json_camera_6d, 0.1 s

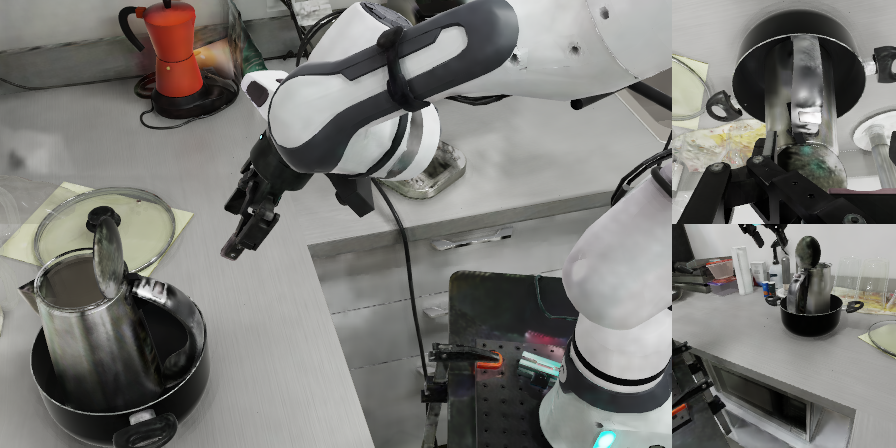R -131 11 996, -54 64 54, 4 67 -75, 80. Camera 991, 0 -74 -67
{"arm": {"position": [-0.131, 0.011, 0.996], "rotation": [0.840, 0.381, 0.387, 0.042, 0.666, -0.745], "gripper": 0.080}}

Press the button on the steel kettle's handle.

{"arm": {"position": [-0.134, 0.010, 0.996], "rotation": [0.838, 0.381, 0.390, 0.044, 0.666, -0.745], "gripper": 0.080}}
